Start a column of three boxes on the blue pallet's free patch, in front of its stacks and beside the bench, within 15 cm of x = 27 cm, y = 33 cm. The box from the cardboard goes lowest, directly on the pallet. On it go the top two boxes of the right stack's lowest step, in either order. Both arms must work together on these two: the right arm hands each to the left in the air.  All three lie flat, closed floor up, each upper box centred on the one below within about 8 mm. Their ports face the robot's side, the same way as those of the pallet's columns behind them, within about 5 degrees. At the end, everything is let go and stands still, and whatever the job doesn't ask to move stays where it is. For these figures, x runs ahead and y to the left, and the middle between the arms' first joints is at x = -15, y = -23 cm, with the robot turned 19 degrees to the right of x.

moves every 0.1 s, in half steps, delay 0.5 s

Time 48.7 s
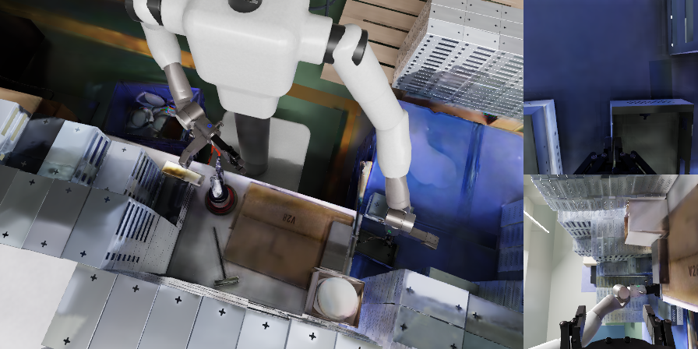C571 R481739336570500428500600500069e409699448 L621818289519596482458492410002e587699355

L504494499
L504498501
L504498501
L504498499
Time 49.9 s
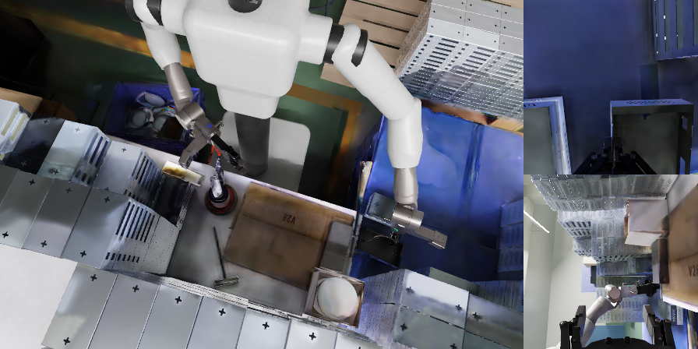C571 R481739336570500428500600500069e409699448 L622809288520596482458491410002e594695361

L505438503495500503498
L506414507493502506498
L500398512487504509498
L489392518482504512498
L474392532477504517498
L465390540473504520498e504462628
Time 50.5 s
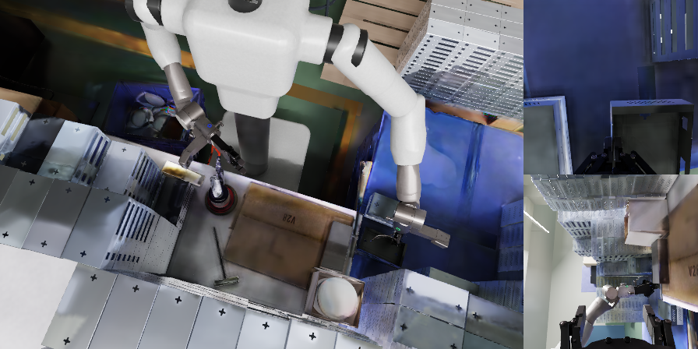C571 R481739336570500428500600500069e409699448 L622802289518596480459489409002e598690365

L448402545470502522498e470500645
L433410540463498530498
R501496494505500497487 L417428535462500532498
R502490489511502492487 L409442533461500530498
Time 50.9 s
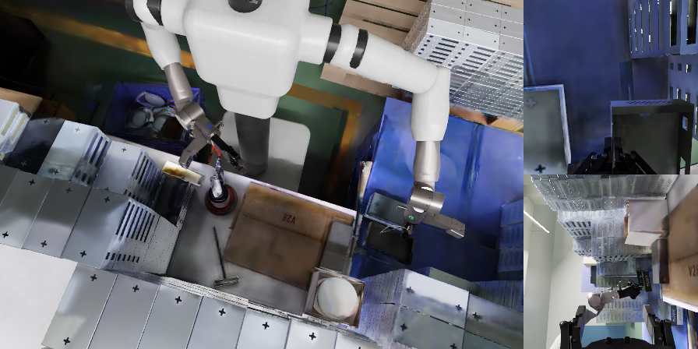C571 R481739336570500428500600500069e409699448 L620780290508594466461472412002e606679381

R506474478519504484491 L403450534463502530498e420520598
R509466472530504478500 L401448533462502532498e416520587
R508458468530504476500 L403444526460500535498
R508458468530504476500 L402448530462500532498
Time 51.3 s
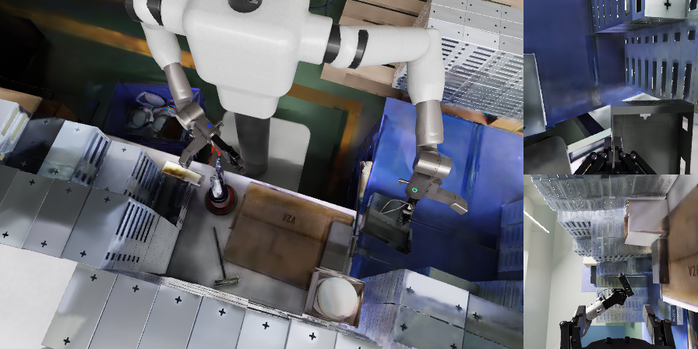C571 R481739335570501428501600502065e410699448 L606761297489582444468444424002e600676406

R508460468530504476500 L400454529462500532498
R507458466528506476500 L395454526462502534498
R507458464528506476500e544516493 L388466500462502534498
R507456464530504476500 L383474477462502534498
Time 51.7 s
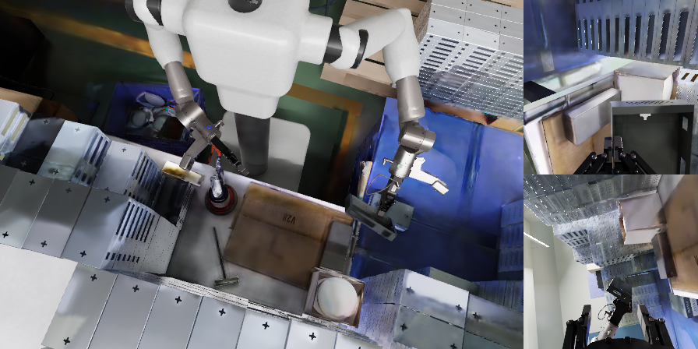C571 R482734330568505427515597521056e413699449 L586749302472558423482418445002e586678423

R505456462530506476500 L377480460462502536498
R507454462528506476500 L377482456462502534498e474566460
R507458466524504479500 L376484454462502534498e479568447
R506462468521504481500 L373486457462504534498
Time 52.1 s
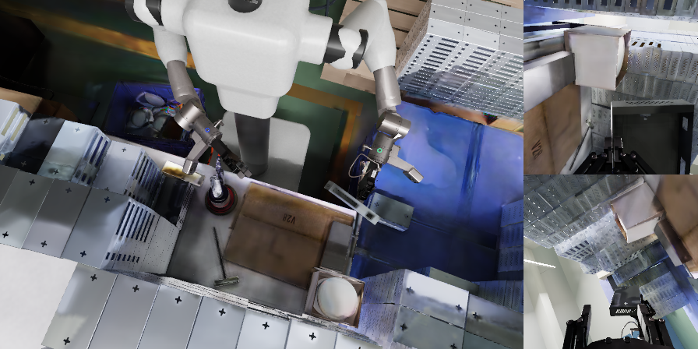C571 R484728325567511427532584543056e419702448 L565740306461527412501404470002e572682430

R501472477514504487500e544512485 L374484452462502534499
R501478485506502491500e541506490 L376484452462502534499e461576408
R500488490503502495500 L389484455465502530499e470564404
R499496496 L394490462470506524499
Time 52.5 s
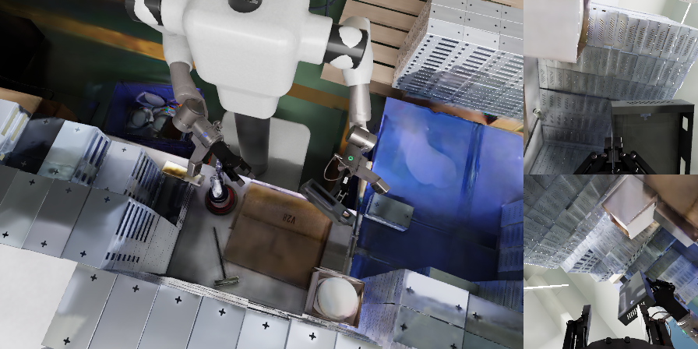C571 R486721319567517428547566559056e426705445 L542737297458492410524403498002e564695423

R500496498 L427492474481504518499
R500496498 L451494481488502511499
L478494492493500506499e501510473
L487496497e509504486
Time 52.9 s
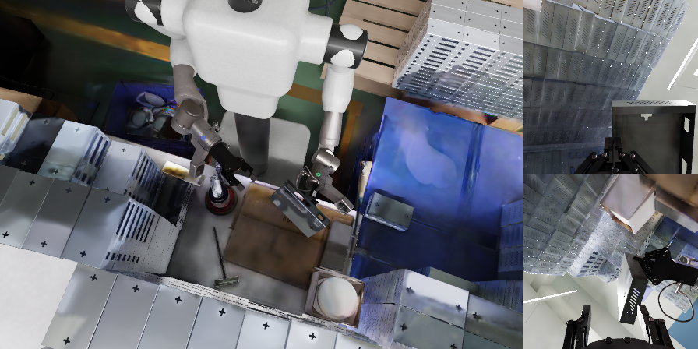C571 R486717316567518428552558563056e431707443 L519734289463459416544413523002e556708409

L492496502
L496496501
L496496501
L496496501
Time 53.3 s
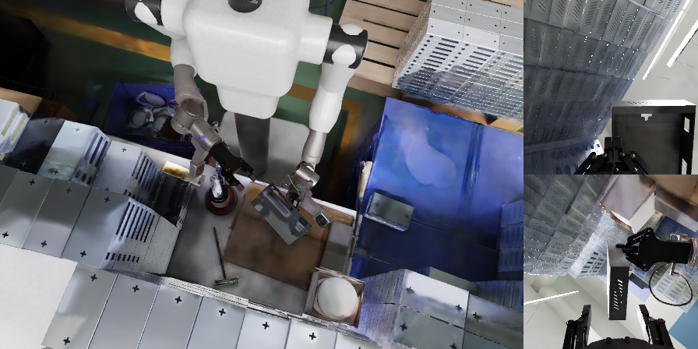C571 R486717316567518428552558563056e432707442 L509733285467448421552420531002e552714397

L498496500
hold
hold
hold
hold
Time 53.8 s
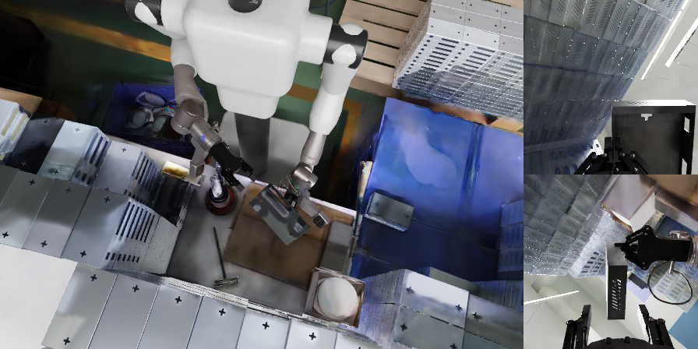C571 R486717315567518428552558563056e432707442 L508733285466448422552420531002e553714396

R513504491498500498489
R525508485498500498489
R536510478498500498489
R537508472497502496495
R533506473
R528506476
R519504482e487512476
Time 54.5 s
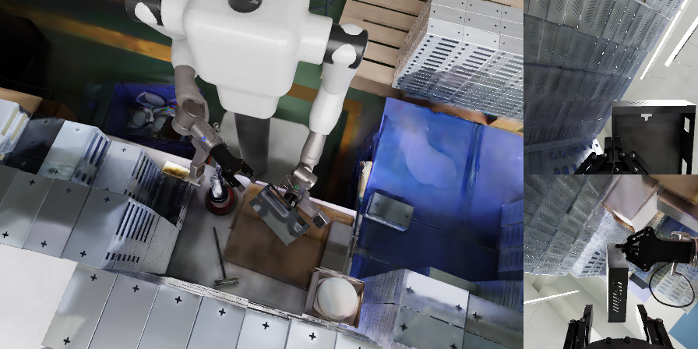C571 R488718314567517428552559562047e433708441 L508732285466447422552421531002e553714396

R512502489e478510482
R508504498500498502460
R504504501500498502460
R502504502500498500471
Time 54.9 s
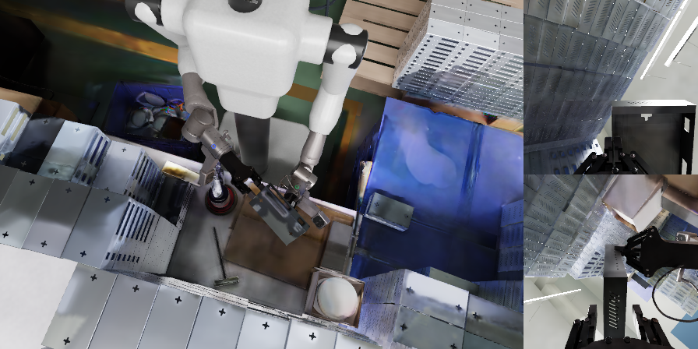C571 R494719308567515427554559561043e436710436 L508732285466447422552421531002e553714396

R500502502500498500472
R500504502500500500472
R500504502500500500472
hold
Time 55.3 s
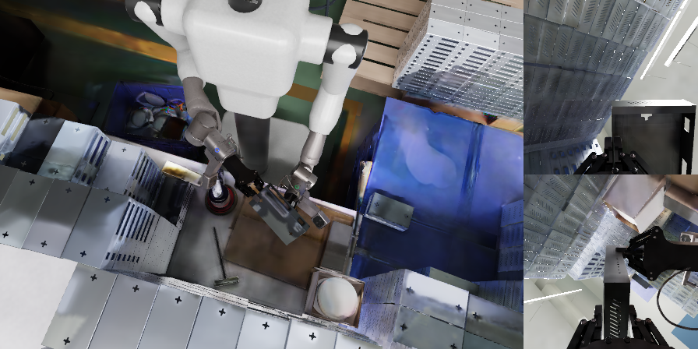C571 R496719307567515427554559561028e435711433 L508732285466447422552421531002e553714396

hold
hold
hold
L500500500500500500515
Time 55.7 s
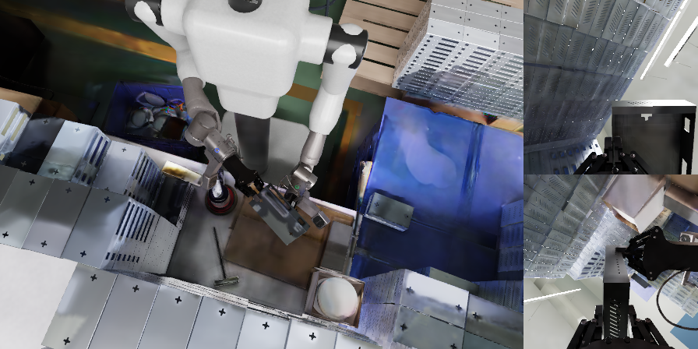C571 R496719307567515427553559561028e435711433 L508732285467447422553421531002e553714396

L500500500500500500515
L500500500500500500511
R500494500
R500494500
R500494498
hold
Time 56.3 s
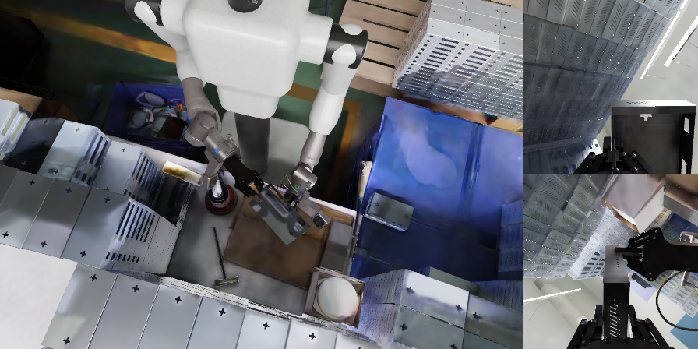C571 R496720307567515427553559561028e434711433 L508732285467447422553421531013e553714396

hold
hold
hold
hold
